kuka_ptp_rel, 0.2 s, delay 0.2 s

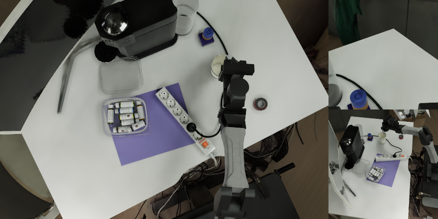R joints -29 128 103 6 0 0, 563 -316 208, 83 -46 -32, -49 -87 0, 18. Camera 442 -9 1303, 5 -3 -100, -42 -91 0

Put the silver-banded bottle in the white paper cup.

PTP_REL {A1 0.06, A2 1.74, A3 -1.49, A4 3.39, A5 0.32, A6 0.02}
GRIP(0.0)
